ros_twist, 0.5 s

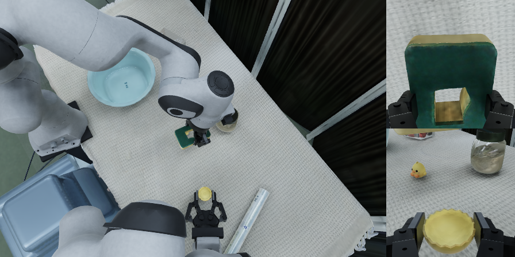R 322 -243 79, 45 82 -35, 87 -48 0, 44. L 383 -48 146, -21 2 -98, -9 -100 0, 54. Camera 255 -270 1039, 15 25 -96, 87 -49 1

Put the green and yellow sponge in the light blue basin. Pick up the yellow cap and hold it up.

right_twist: {linear: {x: 0.017, y: 0.061, z: 0.021}, angular: {x: 0.01, y: 0.00, z: 0.06}}
right_gripper: {position: 0.004}
left_twist: {linear: {x: -0.034, y: 0.118, z: 0.006}, angular: {x: -0.01, y: 0.00, z: -0.04}}
left_gripper: {position: 0.014}
